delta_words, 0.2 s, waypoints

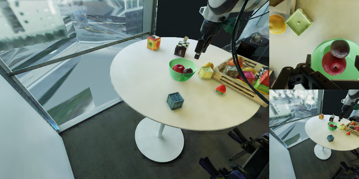R 330 349 588, 0 100 0, -66 0 -76, 78. Camera 511, 0 71 70, 100 1 0

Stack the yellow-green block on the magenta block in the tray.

R right 45 down 7 away 13 ccw 22 close 1
